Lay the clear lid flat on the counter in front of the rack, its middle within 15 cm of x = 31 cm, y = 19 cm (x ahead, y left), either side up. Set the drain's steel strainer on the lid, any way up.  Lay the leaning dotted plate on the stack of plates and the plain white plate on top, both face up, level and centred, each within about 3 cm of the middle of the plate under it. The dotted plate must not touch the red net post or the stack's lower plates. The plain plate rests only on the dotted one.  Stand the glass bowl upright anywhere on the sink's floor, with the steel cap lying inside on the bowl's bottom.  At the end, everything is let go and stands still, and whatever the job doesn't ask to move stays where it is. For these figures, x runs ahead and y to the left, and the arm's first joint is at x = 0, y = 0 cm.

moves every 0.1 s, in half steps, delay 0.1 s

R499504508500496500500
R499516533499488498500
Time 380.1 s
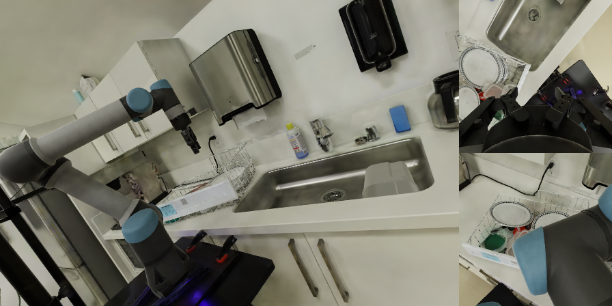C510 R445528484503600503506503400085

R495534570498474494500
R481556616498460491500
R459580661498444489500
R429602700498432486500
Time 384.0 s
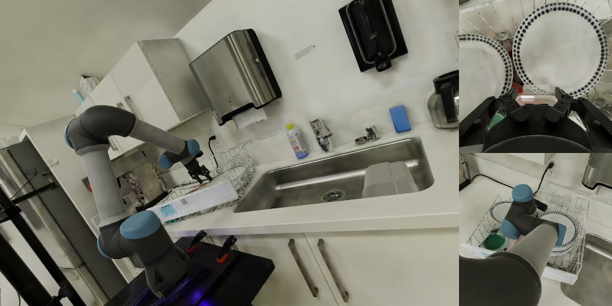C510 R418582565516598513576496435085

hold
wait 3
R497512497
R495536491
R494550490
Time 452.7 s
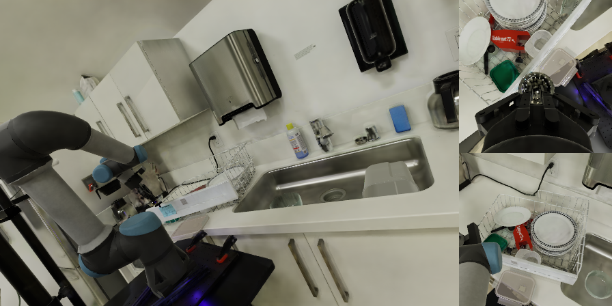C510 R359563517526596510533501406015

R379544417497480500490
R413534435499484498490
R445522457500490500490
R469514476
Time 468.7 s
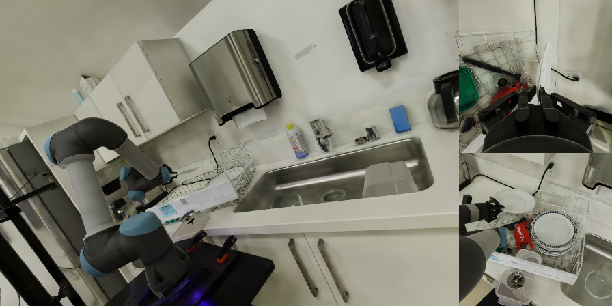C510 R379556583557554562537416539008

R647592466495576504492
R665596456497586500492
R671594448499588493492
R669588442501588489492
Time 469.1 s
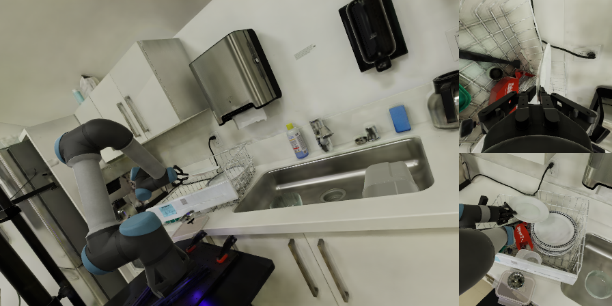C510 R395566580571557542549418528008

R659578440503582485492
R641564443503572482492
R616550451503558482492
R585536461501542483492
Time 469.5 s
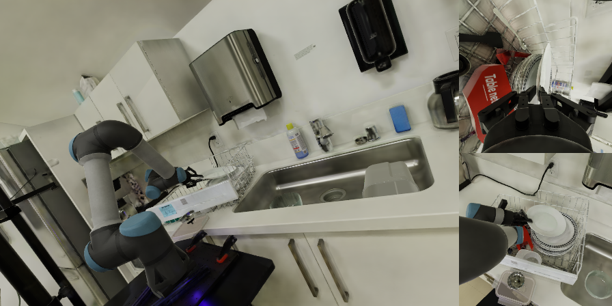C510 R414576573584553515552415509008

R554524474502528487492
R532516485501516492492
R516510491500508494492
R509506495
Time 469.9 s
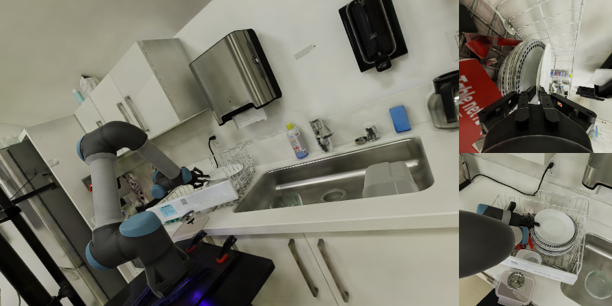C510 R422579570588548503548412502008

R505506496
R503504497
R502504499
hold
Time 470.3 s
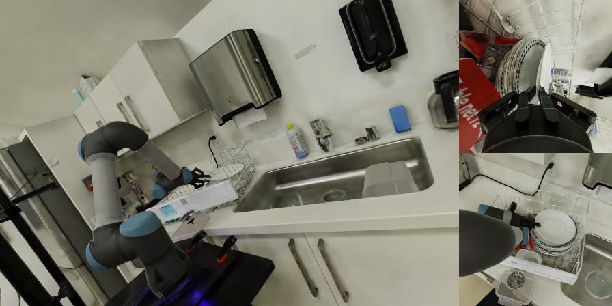C510 R423579570588547503547412501008

hold
hold
hold
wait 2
R500500500499500508522
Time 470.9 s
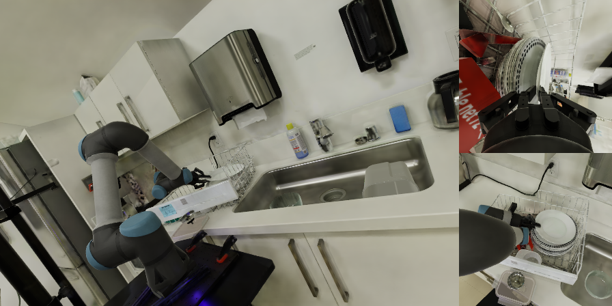C510 R423579570588547502546411501008

R502502499499500517522
R503502500499500533522
R506502500500500543522
R506502500500500552513
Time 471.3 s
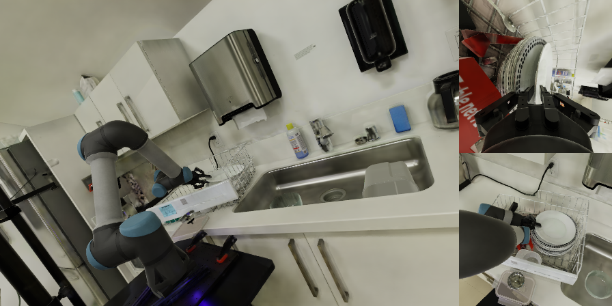C510 R424580569585552502552415502023

R508500501500500558500
R494496500501500547500
R483492502500500534500
R472488501500500521500
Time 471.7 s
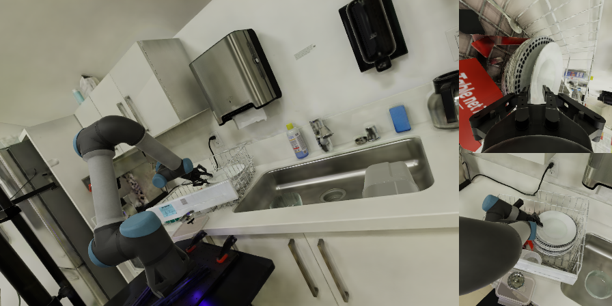C510 R424581569573569502569427502030

R469488500499500511500
R466486500501500507500
R466488500
R467488502
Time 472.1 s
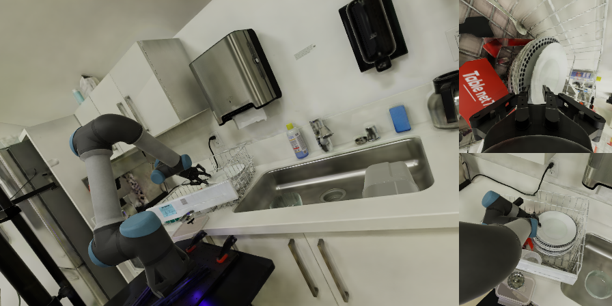C510 R421580569568573501573432502030

R470488502
R472488501
R474490501
R474480501
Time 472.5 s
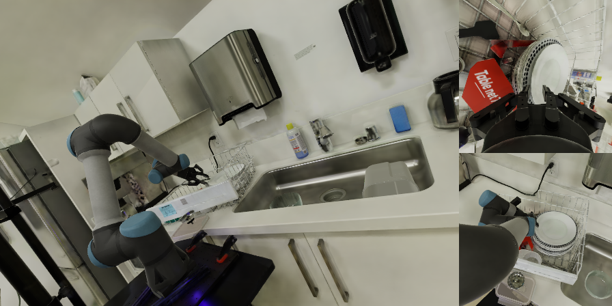C510 R418579569567574501574433502030

R474472501
R472462501
R476464502
R480472501
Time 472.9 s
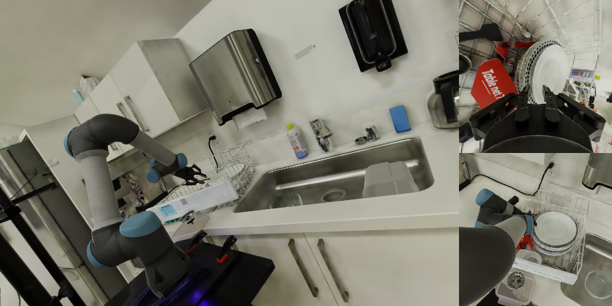C510 R416577569567574501574433502030

R487480500
R491488502
R493492501
R496494501
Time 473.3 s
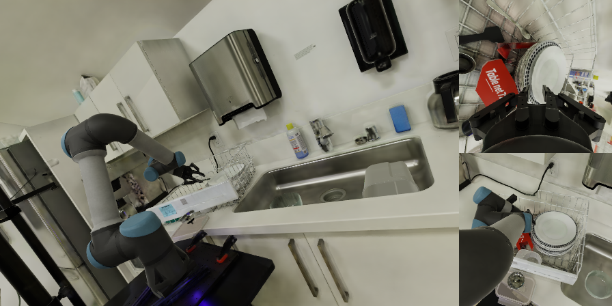C510 R414575569567574501574433502030

R496494501
R497496500
hold
hold
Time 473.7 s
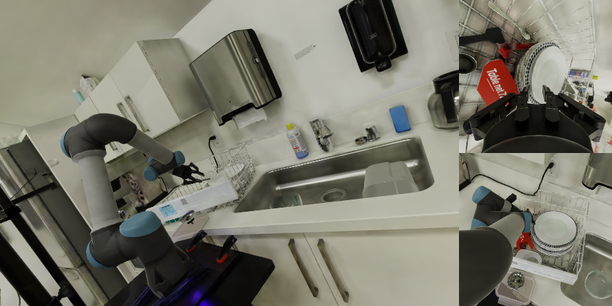C510 R414574569567574502574433502030

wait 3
R497506503497498503500
R488516508491490511500
R476532515483480523500
R460548527473466536500
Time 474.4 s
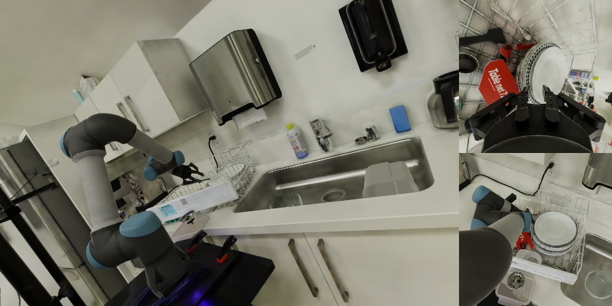C510 R413574570566575502575434503030

R442562534464454550500
R427568541460442561500
R411568544459432569500
R401562548463424574500
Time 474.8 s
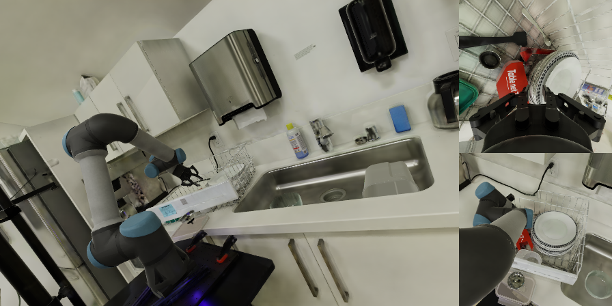C510 R406580573551586502583451525030

R396552547469422574500
R397540546477424572500
R405528542485430566500
R418518536490442556500
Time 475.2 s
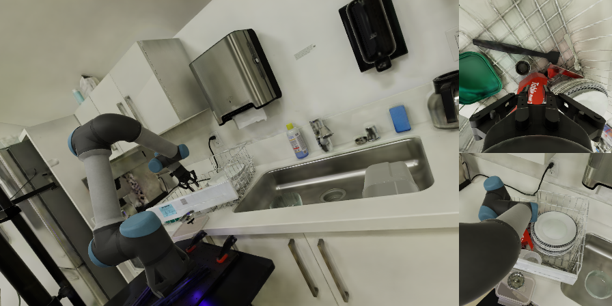C510 R394587579522598500581482556030

R440510528494456542500
R460506518498472528500
R479506510499484517500
R491506505499492508500
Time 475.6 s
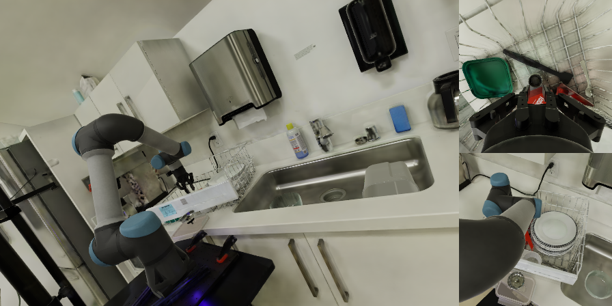C510 R385588583503600500569498572030

R500506503
R503506500
R504506502
R504506499
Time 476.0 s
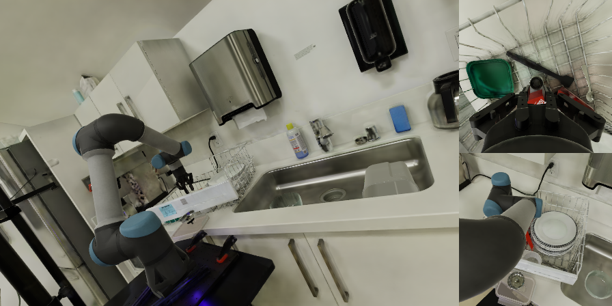C510 R384588583500600501567500574030

R503504500
hold
hold
hold
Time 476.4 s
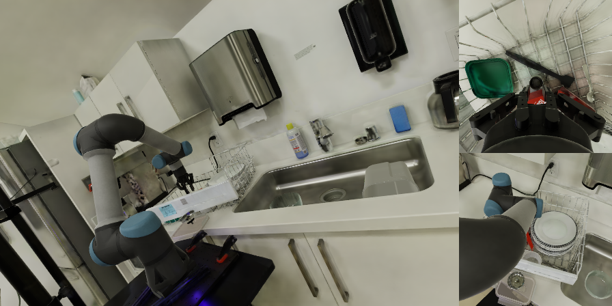C510 R385588583500600500567500574030

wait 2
R500500500500500500534
R500500500500500500534
R500500500500500500534
R500500500500500500534
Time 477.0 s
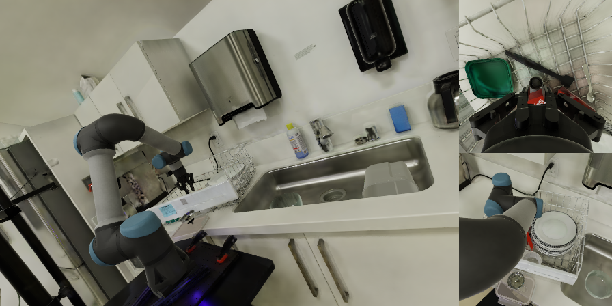C510 R385588583500600500568500574036

R500500500500500500521
R500500500500500500506
hold
hold
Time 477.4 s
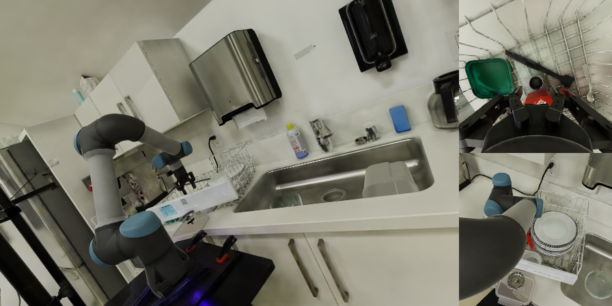C510 R385588583500600500568500574064

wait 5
R500510500
R498518501
R498526501
R497528500
R497530500
R496530498
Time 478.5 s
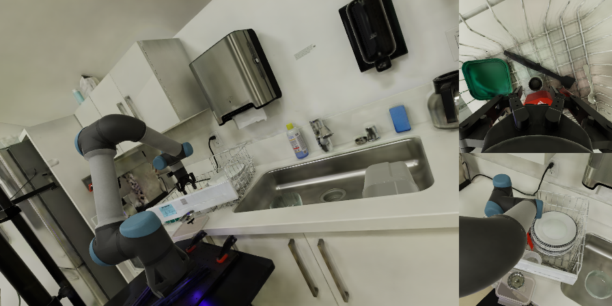C510 R385590583500600500568500574064

R496528498
R496528498
R496526498
R496526498
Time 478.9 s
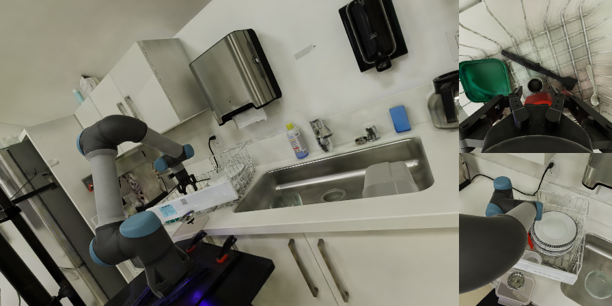C510 R385593584500600500568500574064

R496524498
R495522497
R495520497
R495518497
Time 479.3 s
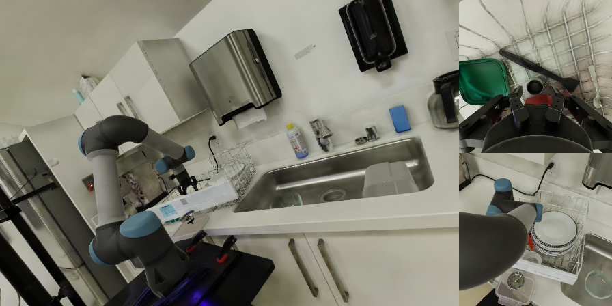C510 R385595584500600500568500574064

R495514497
R495514497
R495512497
R495512497
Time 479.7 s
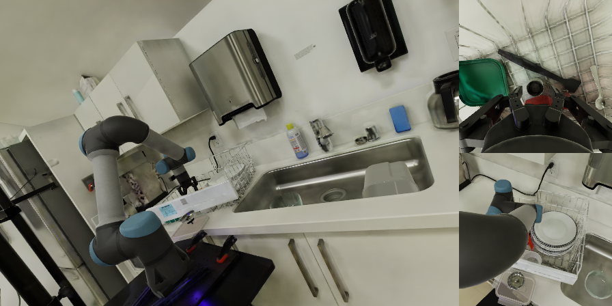C510 R385597584500600500568500574064

R496512498
R496512498
R496514498
R495514497
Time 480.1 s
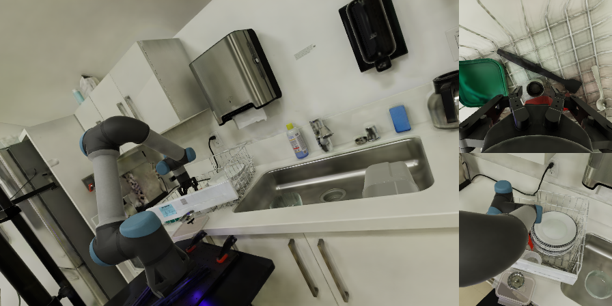C510 R385598584500600500568500574064

R495514497
R495512497
R495512497
R495512497
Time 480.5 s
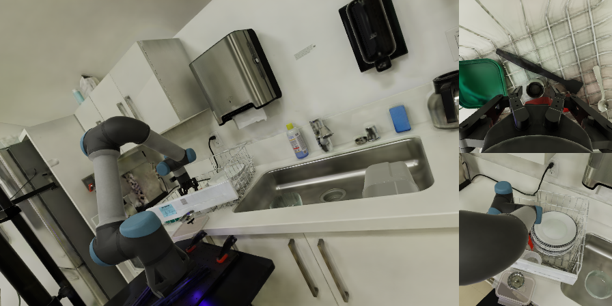C510 R384599584500600500568500574064

R495512497
R496510498
R496508498
R497506497
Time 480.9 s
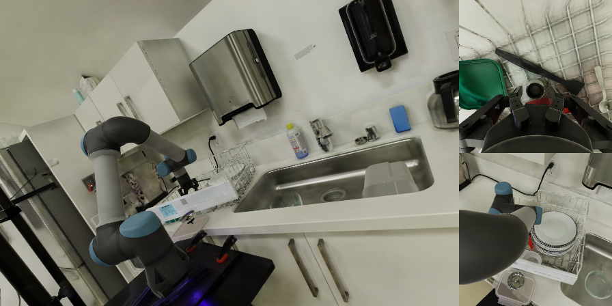C510 R384600584500600500568500574064

R497506497
R497504497
R497504497
R496504498
R496502498
